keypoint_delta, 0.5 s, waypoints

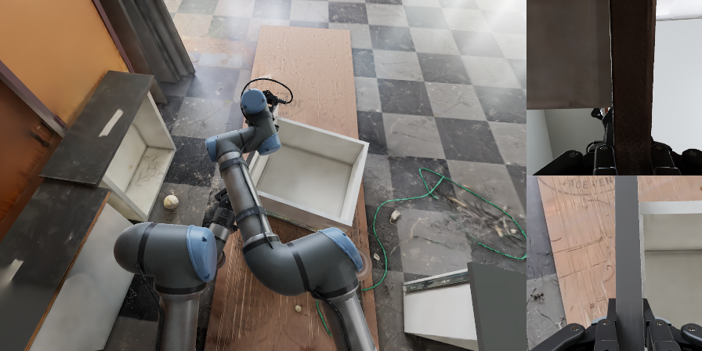R 4 851 703, 11 91 40, 94 4 -35, 21. L -86 868 459, 35 -8 93, -94 -3 35, 22. Camera 1091, 0 87 50, 100 0 0

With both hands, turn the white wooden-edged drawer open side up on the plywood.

R498502501522501492482499507 L498505501521499492479498507
